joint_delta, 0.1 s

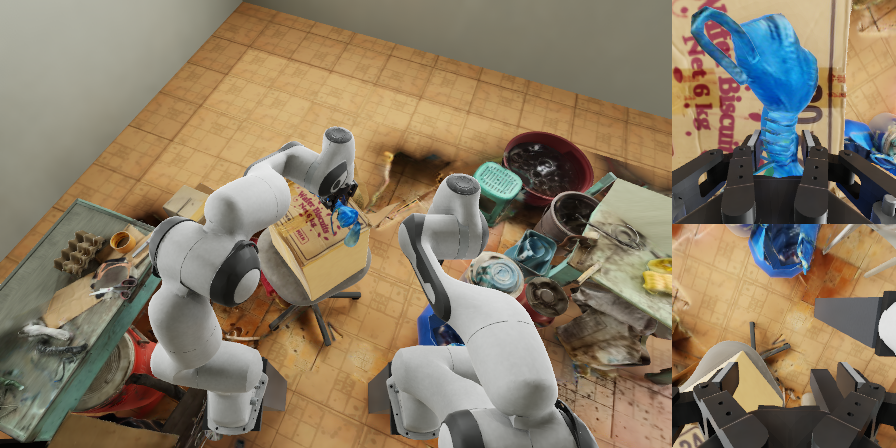R joints 0 -40 1 -154 0 111 45, 322 -276 428, -4 -1 -100, -100 -3 4, 85. L joints -7 13 -24 -112 4 124 -110, 517 -18 353, -2 -3 -100, 54 -84 1, 35. Camera -116 -4 1388, 48 -1 -88, 3 -100 2

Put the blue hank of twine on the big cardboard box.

L492523510527530498472465
